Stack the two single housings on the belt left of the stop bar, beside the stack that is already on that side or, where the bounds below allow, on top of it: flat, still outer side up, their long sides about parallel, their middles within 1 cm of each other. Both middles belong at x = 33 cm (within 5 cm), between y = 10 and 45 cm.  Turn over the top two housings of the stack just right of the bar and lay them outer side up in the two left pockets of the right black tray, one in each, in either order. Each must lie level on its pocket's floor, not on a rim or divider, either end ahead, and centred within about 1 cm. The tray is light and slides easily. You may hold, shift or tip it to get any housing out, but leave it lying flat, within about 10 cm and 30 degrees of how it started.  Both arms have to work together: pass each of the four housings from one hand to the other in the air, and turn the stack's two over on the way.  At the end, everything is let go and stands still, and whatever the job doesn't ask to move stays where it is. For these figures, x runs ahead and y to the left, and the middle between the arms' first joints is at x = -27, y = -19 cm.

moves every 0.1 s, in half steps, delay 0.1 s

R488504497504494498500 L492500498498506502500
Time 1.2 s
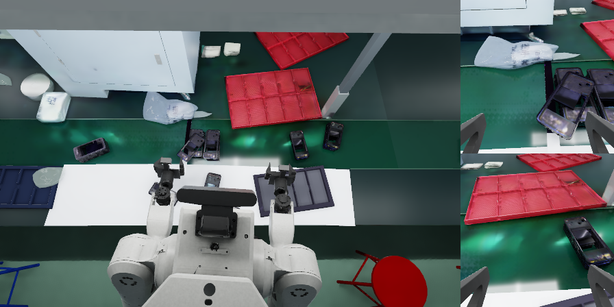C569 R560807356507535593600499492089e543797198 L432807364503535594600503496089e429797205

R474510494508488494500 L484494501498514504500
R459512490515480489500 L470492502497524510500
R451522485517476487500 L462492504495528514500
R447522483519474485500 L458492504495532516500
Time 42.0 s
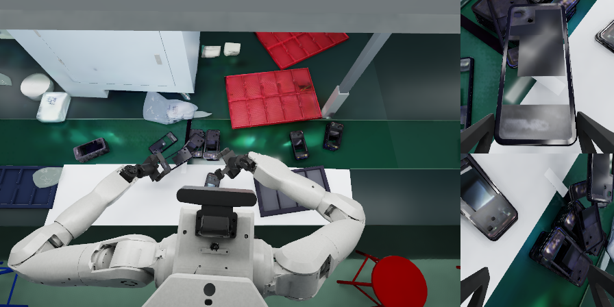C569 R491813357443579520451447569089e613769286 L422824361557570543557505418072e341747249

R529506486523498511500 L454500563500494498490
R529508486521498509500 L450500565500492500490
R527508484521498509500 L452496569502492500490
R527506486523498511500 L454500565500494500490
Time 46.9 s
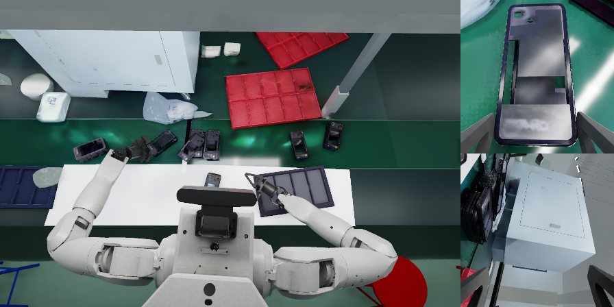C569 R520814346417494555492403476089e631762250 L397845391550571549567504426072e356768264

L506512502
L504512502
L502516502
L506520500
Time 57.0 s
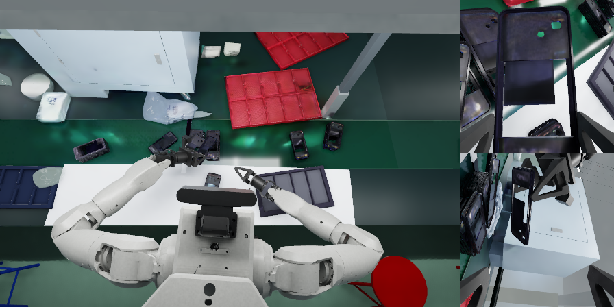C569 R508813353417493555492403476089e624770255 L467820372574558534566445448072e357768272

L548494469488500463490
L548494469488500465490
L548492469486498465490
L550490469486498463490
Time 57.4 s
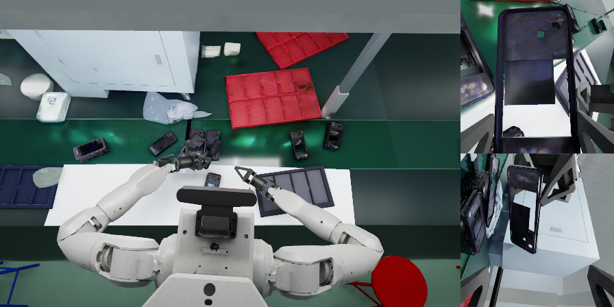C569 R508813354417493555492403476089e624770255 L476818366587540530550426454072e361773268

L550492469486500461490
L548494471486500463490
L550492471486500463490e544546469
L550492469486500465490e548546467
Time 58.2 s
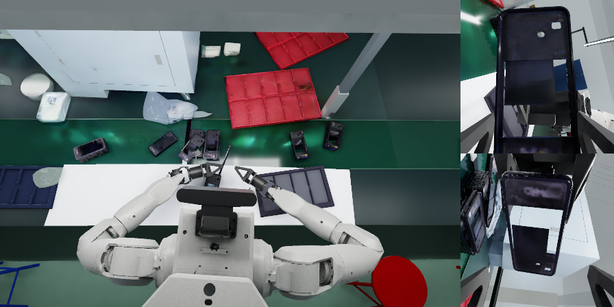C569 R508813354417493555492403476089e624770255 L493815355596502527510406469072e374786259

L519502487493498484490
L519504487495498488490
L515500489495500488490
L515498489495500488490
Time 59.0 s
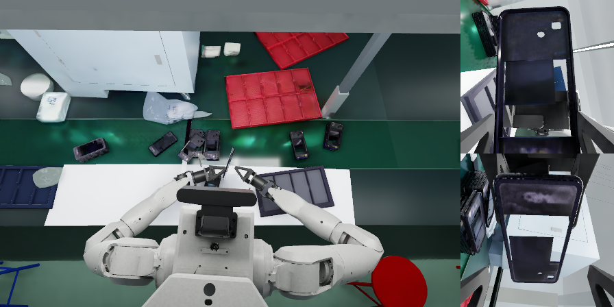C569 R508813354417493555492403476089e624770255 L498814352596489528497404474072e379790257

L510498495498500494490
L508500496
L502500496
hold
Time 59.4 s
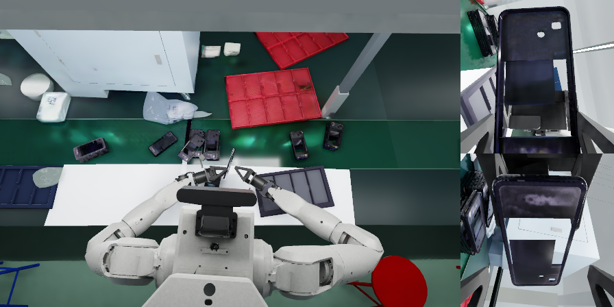C569 R508813354417493555492403476089e624770255 L499814352595487528494403475072e380790256

hold
R488500507498500500500
R479500513496500498500
R473498516
R475494512496498500500
R482496507
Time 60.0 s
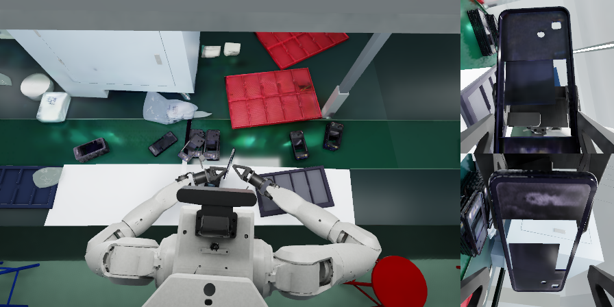C569 R505813356416496555490403478089e622771257 L499814351595487528494403475072e380790256

R486498505
R486498507
R484500507
R480498507
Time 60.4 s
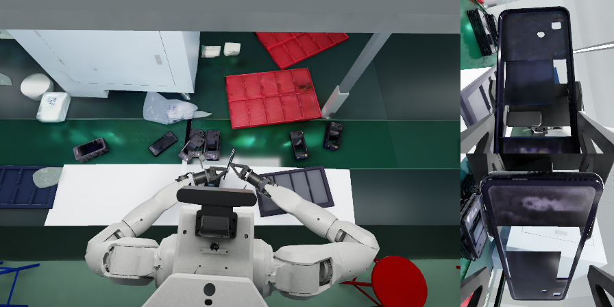C569 R503813357416497554490403479089e621772258 L499814351595487528494403475072e380790256

R486500505
R492500502
hold
hold
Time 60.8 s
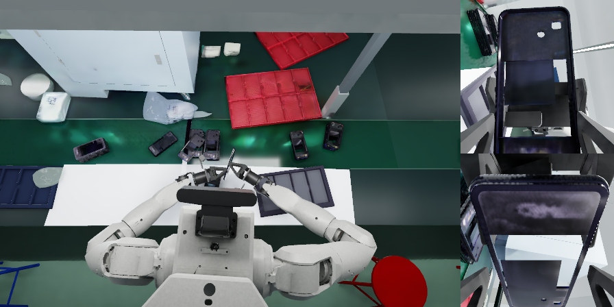C569 R501812358416496554490403479089e620774259 L499814351595487528494403475072e380790256

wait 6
R500500500500500500475
R500500500500500500475
R500500500500500500486
R500500500500500500492
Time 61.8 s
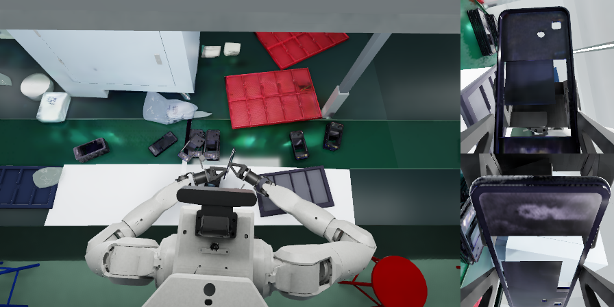C569 R501813358416496554491403479073e620774259 L499814351595487528494403475072e380790256

R500500500500500500492
R500500500500500500492
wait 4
L500500500500500500518
L500498502500500500518
L500500500500500500514
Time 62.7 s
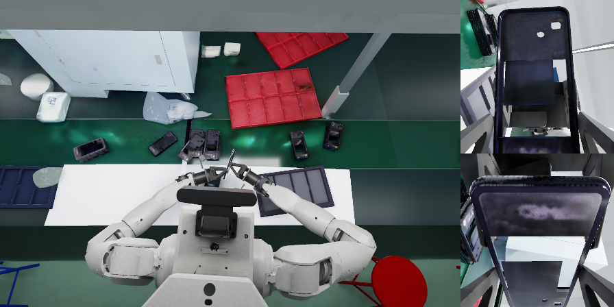C569 R501813358416496554491403479072e620774259 L499814351595487528494403475082e380790256

hold
hold
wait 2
R517502485500498494490 L480502497502500506500
R534506470497498488490 L458504494505500512500
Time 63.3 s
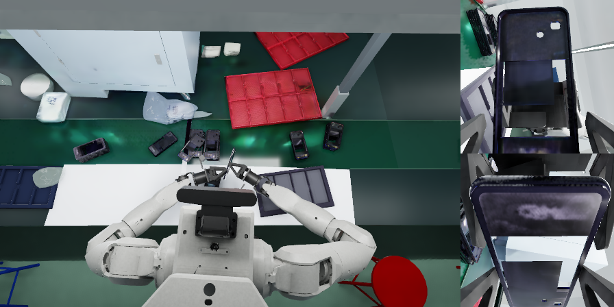C569 R501813358416497554490403479072e621773259 L499814351595487528494403475089e379790256

R554510467495496476490 L444508501507500522500
R565514474494496468490 L437514516510498531500
R569512476494496466490 L441512524512500535500
R569508478494496464490 L448504529514502535500
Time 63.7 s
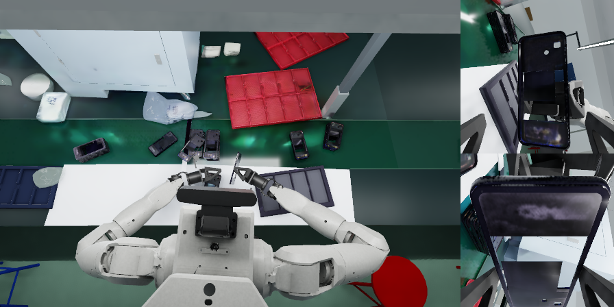C569 R510815352416513552475405483072e628764256 L490817351596501528509405471089e372785256

R569506480494496462490 L450502535516500537500
R569506482494494462490 L450504537514500539500e469470516
R567506482494494462490 L452504533514502537500e473474516
R565508482494494462490 L456506533514502535500
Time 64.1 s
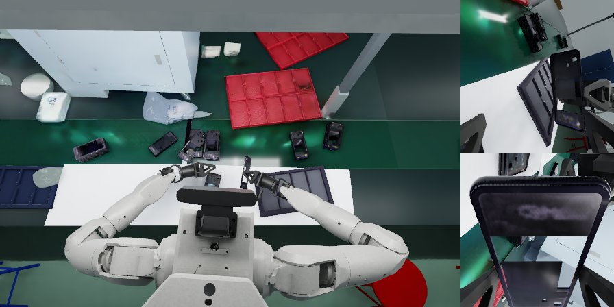C569 R522818348421537548451414487072e637752254 L480818358593523529533413462089e365778259

R565506480494496462490 L458504533512500537500
R565508480494496462490 L454504535512500537500
R565506480494494464490 L456500533514502537500
R565506482494494464490 L454502535514502537500
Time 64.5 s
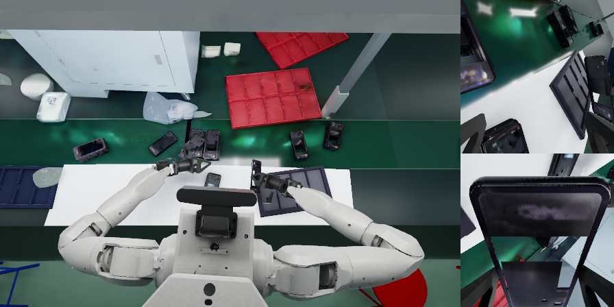C569 R534821344432560543431429489072e642742252 L472820364585543531553428456089e361774263

R565506484494494462490 L456504533512502537500
R563506482494494462490 L456504535512500537500
R563506482494496462490 L456504535514500537500
R563508480494496464490 L456502533514502535500
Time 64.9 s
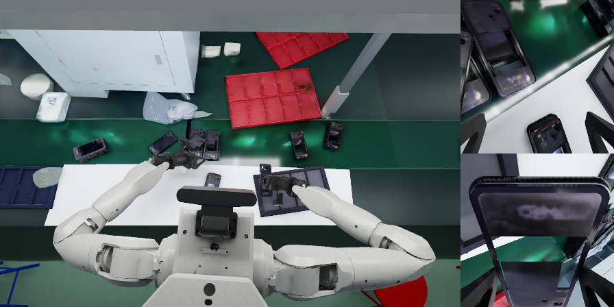C569 R547823341449578537414449490072e645735251 L463822371571561536570448450089e358770268

R561508480494494464490 L456504533512502535500
R563510482494494462490 L454504535512500537500
R559512484494494464490 L458502535514500537500
R553516483494496466490 L462502532514502535500
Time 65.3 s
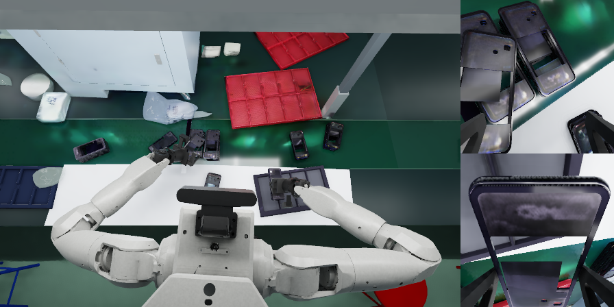C569 R560826337471590531404473488072e646731250 L455824377553574541580472446089e357767272

R545520489496496470490e496512496 L468506528510502529500e494480530
R536522496497496476490 L471506526508500526500e494480530
R518520493497498486490 L479498521505500516500
R509528481494500492490 L483496521507500510500
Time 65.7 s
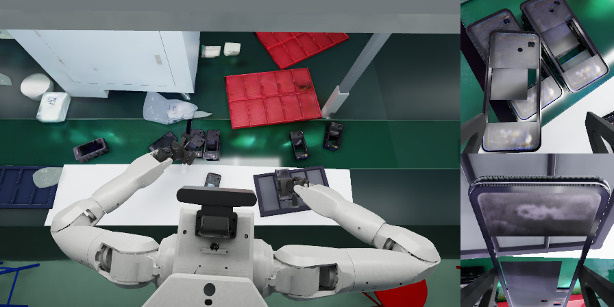C569 R569829337489595530401492487072e646733250 L450826380539580545582491444089e357765276

R507524490496500492490 L487502511505500510500
R508522492498498492490 L488506507503500510500e493482516
R504520494498498494490 L492506504500500508500e491478519
R503516490 L491496511
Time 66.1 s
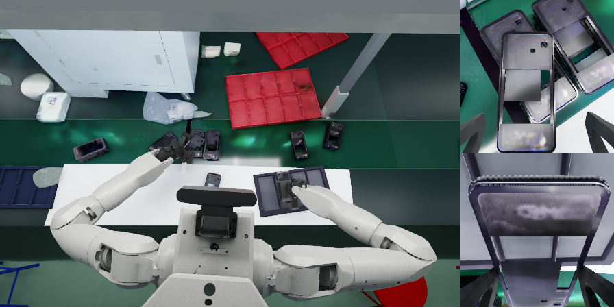C569 R571833335494596528401497486072e645735251 L449828381534582546582497444089e356764279

R504516494498500496490 L485494519506498506500
R502516496 L491504511504500506500
R500518496500500496490 L494508504502500506500e497488512
R498516496 L496510500e495484514
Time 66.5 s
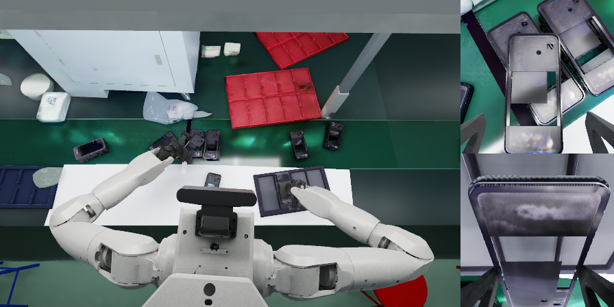C569 R571836334496596527401500486072e644737251 L447828383531582548583501444089e356762280

R500510496 L496498504
R502504498 L491488513
L493492510
L494498504
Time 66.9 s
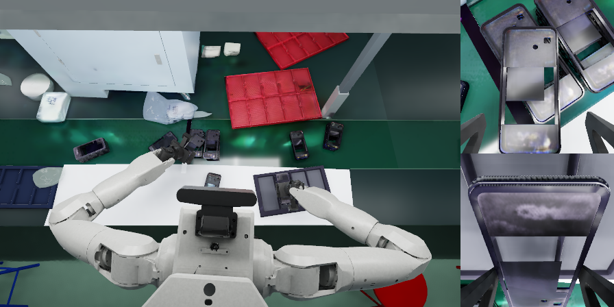C569 R571837334496596526401500486072e644738251 L448829382531582547583501444089e355761282

L496498504
L498498502
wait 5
R508518502 L498518500
R514534501498498502490 L496534502502500500500
R512532501 L496532500
R506528500 L502528496
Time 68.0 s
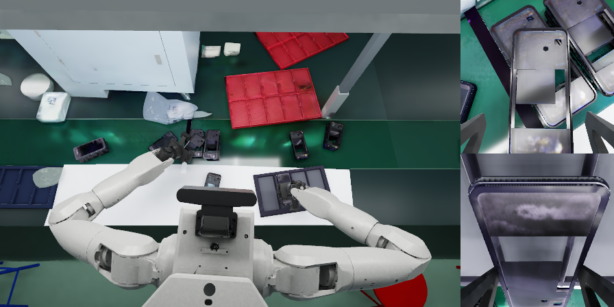C569 R574841334496596526401500486072e643739251 L445831385529581550583504444089e355761282

R500524502 L508524496
R502524502 L508524498
R502522498 L504522496500500500500
R502516500 L504518496e500496508
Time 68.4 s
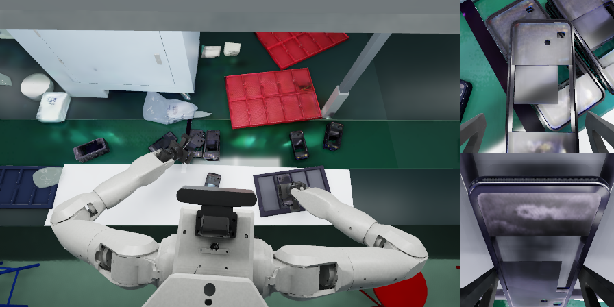C569 R575846335496597526401500485072e643740251 L445835385530581550583504444089e356762282

R498516500 L504518496e499494510
R496516502 L502514498
R494516500 L500504508
R494512498 L502506506
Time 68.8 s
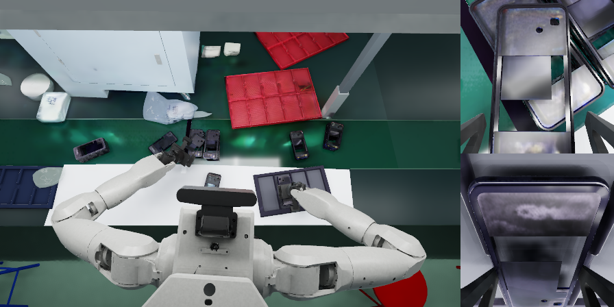C569 R575848335496597526401500485072e642742251 L446839383530582549583503444089e357762283

R496508498 L502506500
hold
L504502498
L504502498
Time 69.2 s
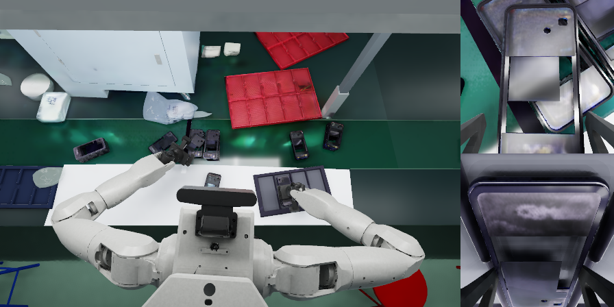C569 R575850334496597525401500485072e642743252 L445840384529582550583504444089e357762283

L504500498
L504500498
hold
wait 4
R500500502500500500514 L502500500500500500475
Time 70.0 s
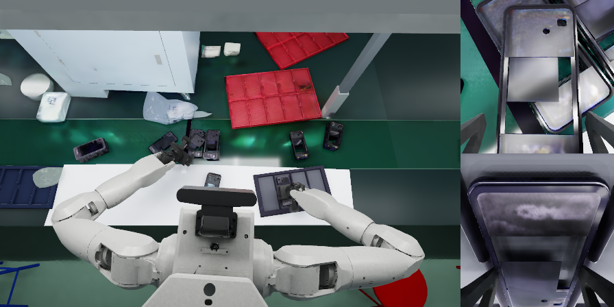C569 R575850334496597525401500485072e642743252 L445840384530582550583504444089e357762283

R500500500500500500506 L500500500500500500475
L500500500500500500486
L500500500500500500492
L498500500500500500492
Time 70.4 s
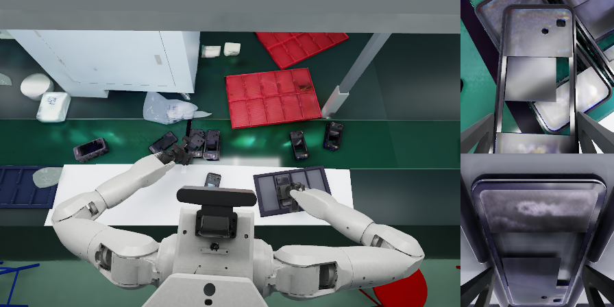C569 R575850334496597525401500485079e642743252 L445840384530582550583504444073e357762283

L500500500500500500492
hold
R500486504502500502500 L498476500500500496490
R502472508 L496452500498498494490
R500460506502502506500 L510438491495500482490
R498454508503502510500 L515440489493500476490
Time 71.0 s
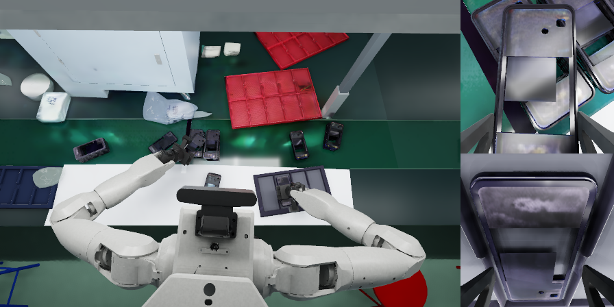C569 R574848334494596526401498485078e642741251 L448834383534581548583498444073e356761282

R483452509505502518500 L529458478490500469490
R471452514508504526500 L540472470488498467490
R459456514508504532500 L546486463486500465490
R453462515508504534500 L548490461486500465490
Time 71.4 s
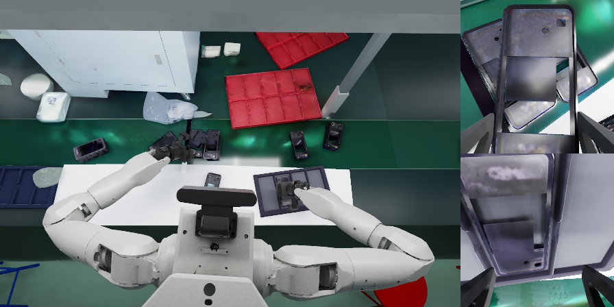C569 R569839336480593530402483487078e644736250 L454825380551574543581477445073e353758280

R449468515508504536500 L546492465488500465490
R445474511508504538500 L548490469488500465490
R445478511506504536500 L550490469488500463490
R447480511506504536500 L550490469488498463490
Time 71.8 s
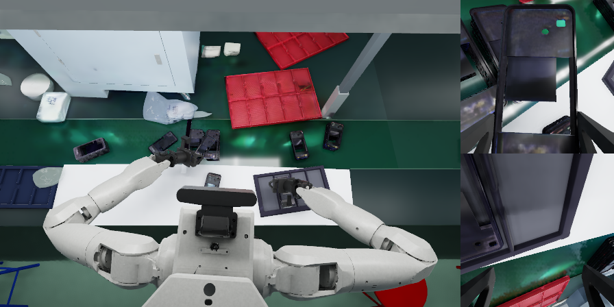C569 R558832340457583536410459487078e645735249 L464822373569562536571452448073e353760277

R447478515508506536500 L546494469486498465490
R443478513508506536500 L548494467486500465490
R441480512506504538500 L548492469488500463490e523538475
R441480514506504538500 L548490469488500463490e526542472
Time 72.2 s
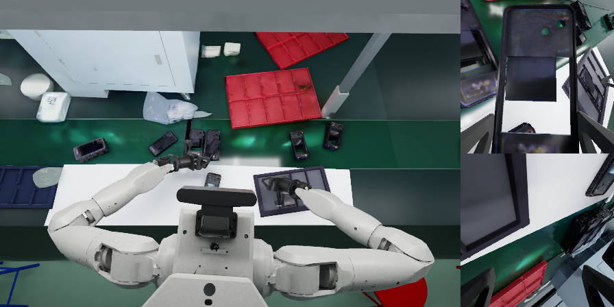C569 R546826342439567542423438486078e644738249 L474820367583545532555431453073e356765274

R443480515508506536500 L550496465486498465490
R441480516508504536500e480548495 L552498463484500465490
R439480514506504538500e476554495 L550494467486500463490
R438484510504506538500 L548492471486500463490
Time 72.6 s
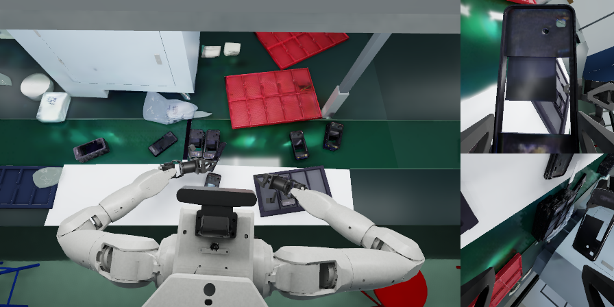C569 R535820347425546548441421483078e641745249 L483817361592525529535415460073e361772270

R438486506504504538500 L546492471488500465490
R439482512506504538500 L546494469488500465490
R441482516508504536500 L542502469486498469490
R441480516506504536500 L540508470486498473490
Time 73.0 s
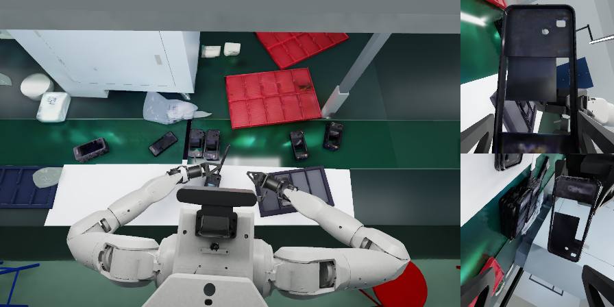C569 R524816348417522551463409480078e635755249 L492814356596503527513406467073e367779267

R463490510503504522500 L527508478493500484490
R469494510503504518500 L519502487495500488490e523522483
R471494510503504520500 L515496491495500488490e521520483
R477498509501502516500 L512496495495498490490
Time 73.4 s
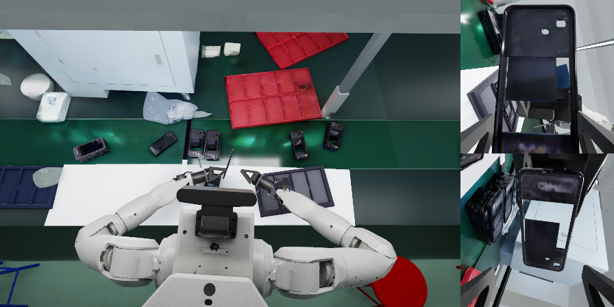C569 R516814350416506553479405477078e630763250 L497815352596493528501404472073e372784264

R472498506501500512500 L512502491496500492490
R478494507501502512500 L510500491498500494490
R485496511501502510500 L506500496498500494490
R486498507500502506500 L504502496
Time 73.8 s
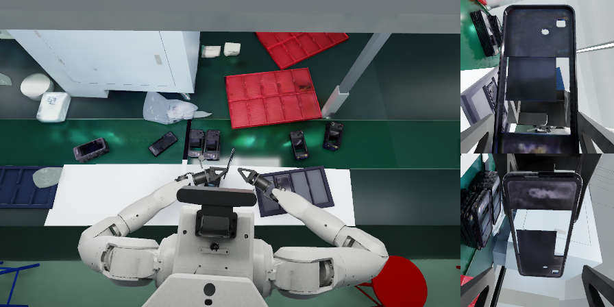C569 R511813352416498554487404476078e626768251 L498814351595489528496404474073e374785262

R486496509502500506500 L504502496
R489496511 L502502498
R491498513500502504500
R489494513502502504500
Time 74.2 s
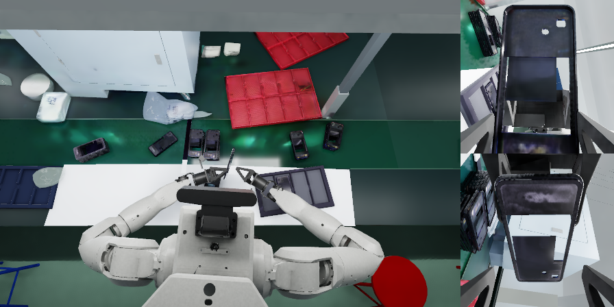C569 R509813353416494554491403476078e623771252 L499814351595488529495403474072e374786262

R493496510
R498496506
R500496504
R502496504
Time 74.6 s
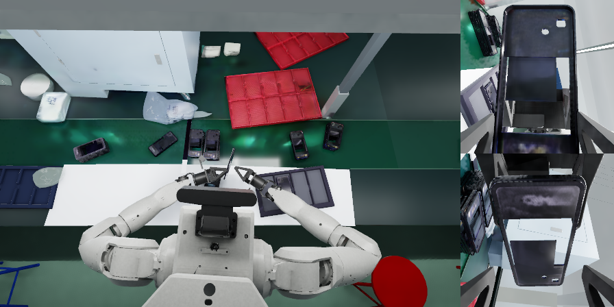C569 R508812354417493555492403475078e622772252 L499814351595488529495403474072e374786262

R502496504
R502498504
R500498504
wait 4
R488502503498498498512
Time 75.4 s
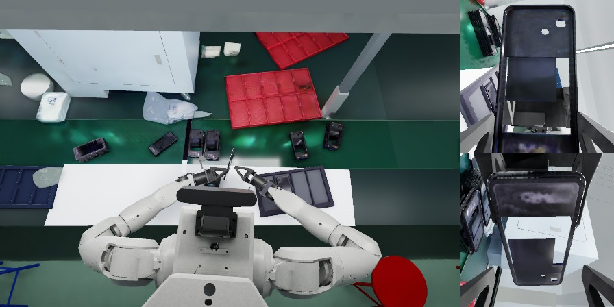C569 R508812354417493555492404475078e622773253 L499814351595488529495403474072e375786262

R478504507500496498512
R475502510500494498508
R474502506
R480504501
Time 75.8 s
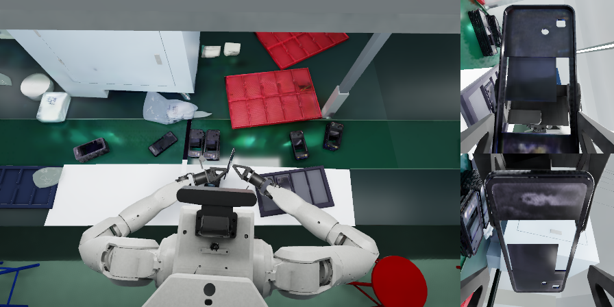C569 R505812356416494553491404474089e621774254 L499814351595488529495403474072e375786262

R486504503
R486502505
R484500507
R482498507
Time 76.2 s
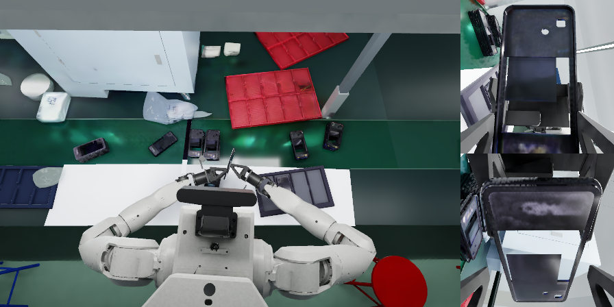C569 R502812357415494553491404475089e619775255 L499814351595488529495403474072e375786262

R488500503
R494502500
R498504498
hold
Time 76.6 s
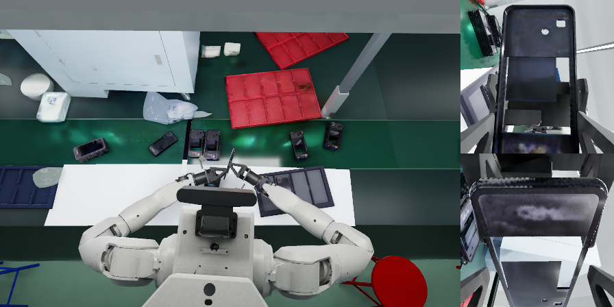C569 R501812358416494553491404475089e618776256 L499814351595488529495403474072e375786262

hold
hold
R498500498500498498475
R500500500500498498475
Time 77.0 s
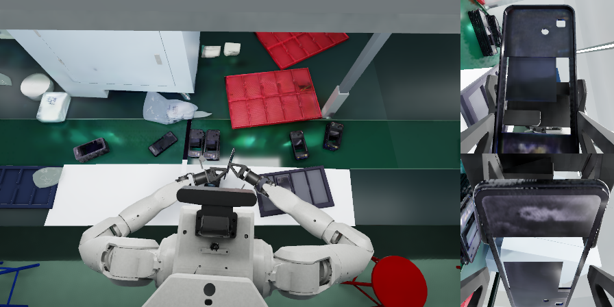C569 R501812358415494553491404475083e618776256 L499814351595488529495403474072e375786262

R500500500500500500486
R500500500500500500492
R500500500500500500492
R500500500500500500492
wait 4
L500500498500500500518
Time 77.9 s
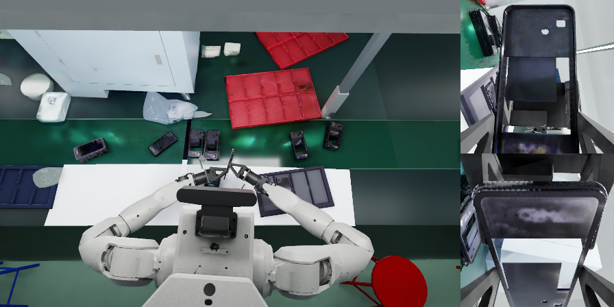C569 R500812358415494552491404475073e618776257 L499814351595488529495403475072e375786262

L500500498500500500518
L500502500500500500514
hold
hold
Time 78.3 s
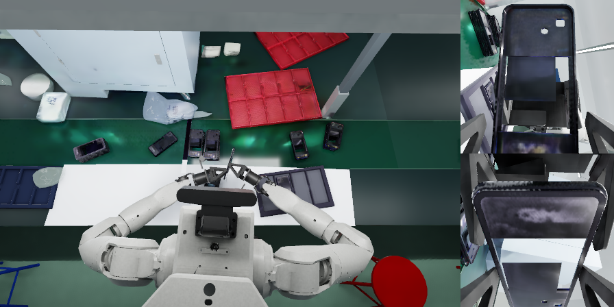C569 R500812358415494552491404475073e618776256 L499814351595487529495403475089e374786262

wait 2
R517504487498498494490 L478500495
R535506474497498488490 L453498493
R546510469495498478490 L431506484
R548516473494498472490 L417514483
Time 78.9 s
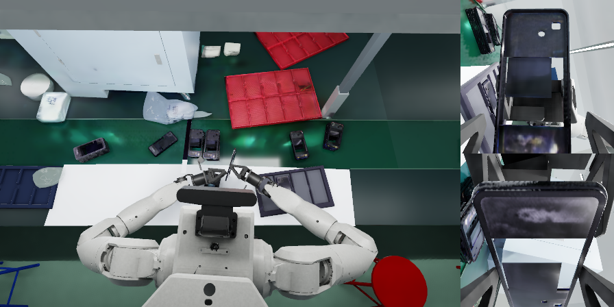C569 R504813355414500552486404476073e621773255 L495814349595486528493403475089e372784261

R533508482497498480490 L437514488
R533506482495496478490 L447512487
R537510478492496468490 L447506489
R543508473494494462490 L451504491e479482479
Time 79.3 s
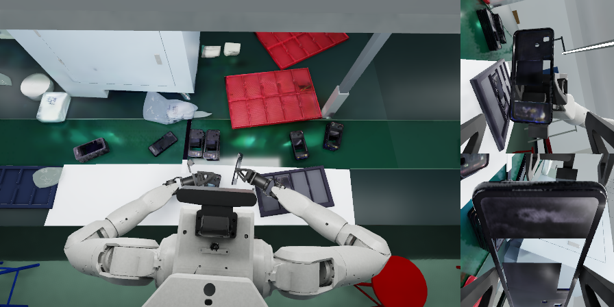C569 R510816351415517550469407480073e628765253 L484816346595487528494403475089e365778258

R551508479494496462490 L457510492e483486479
R549506481494496464490 L478508495
R545506479494496464490 L492506494
R545508477494496462490
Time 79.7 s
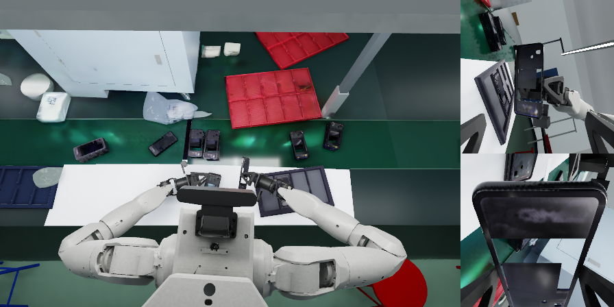C569 R520819346422542546446417484073e635755252 L477816345595487529495403475089e362776255

R545508479494494462490
R545506479494494464490
R545506481494496464490
R543508479494496464490
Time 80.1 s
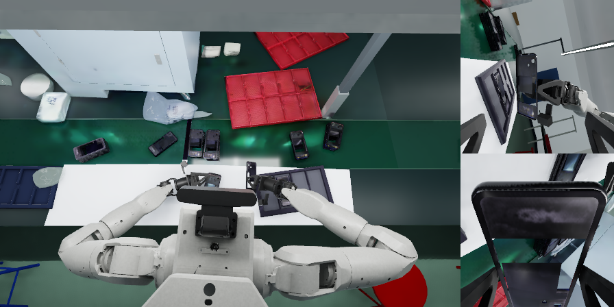C569 R528822342435563541427433486073e639747252 L477817345595487529495403475089e362776255

R541508478494496464490
R541506480494496464490
R541506480492494464490
R543508481492494464490
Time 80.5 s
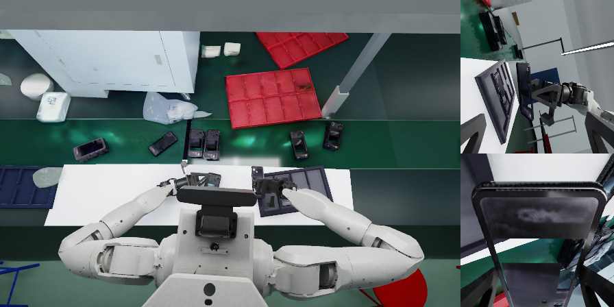C569 R537825337453581536412454487073e641743252 L477817345595487529495403475089e362776255

R541510482494496464490
R537512480494496464490e496510498
R533518478494496466490
R525524486494496472490
